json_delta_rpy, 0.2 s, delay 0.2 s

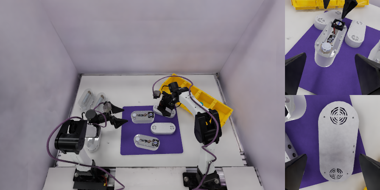R 415 -118 62, 11 47 -87, 96 -28 -3, 90. L 329 148 124, 38 -93 1, -91 -37 21, 85. Camera -83 6 989, 55 3 -84, 4 -100 -1

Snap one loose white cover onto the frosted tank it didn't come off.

{"right": {"position": {"x": 1.2, "y": 0.6, "z": -3.0}, "grip": 0.96}, "left": {"grip": 0.92}}
